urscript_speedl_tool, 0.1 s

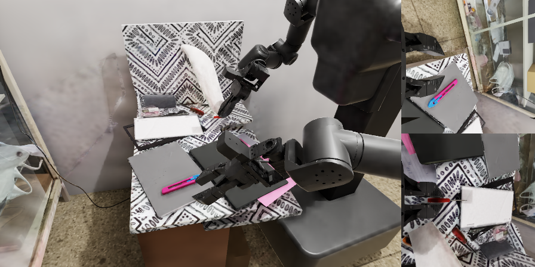R 98 570 959, -51 86 5, -15 -14 98, 12. L -4 506 446, -70 70 15, 13 -9 99, 50. Camera 708, 0 58 82, 100 0 0

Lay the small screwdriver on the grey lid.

speedl(in_tool([-0.008, 0.005, 0.003, 0.00, 0.00, 0.00]), a=5) # right
rq_move(255) # right
speedl(in_tool([0.000, 0.000, 0.000, 0.00, 0.00, 0.00]), a=5) # left
rq_move(137) # left
